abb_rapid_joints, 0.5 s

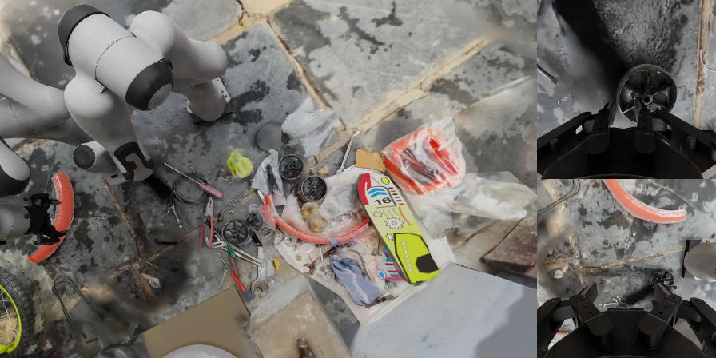R joints 1 -41 -1 -153 0 112 45, 329 -248 317, 0 0 -100, -100 -1 0, 85. L joints -4 14 -55 -156 17 163 -122, 156 -113 57, -11 -5 -99, 7 -100 4, 29. Camera 467 375 1170, -8 2 -100, 29 96 0
T_ROB_R: MoveAbsJ [0.6,-40.9,-1.0,-153.4,-0.4,112.2,44.9], vmax, fine, tool0;
T_ROB_R: g_MoveTo 84.9;
T_ROB_L: MoveAbsJ [-3.6,14.0,-55.0,-156.3,16.8,163.2,-122.3], vmax, fine, tool0;
T_ROB_L: g_MoveTo 29.3;

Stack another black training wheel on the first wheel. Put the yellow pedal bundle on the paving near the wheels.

T_ROB_R: MoveAbsJ [0.9,-41.0,-0.8,-153.5,-0.3,112.3,44.9], vmax, fine, tool0;
T_ROB_L: MoveAbsJ [-5.8,-26.9,-47.1,-164.6,-34.5,138.8,-78.0], vmax, fine, tool0;
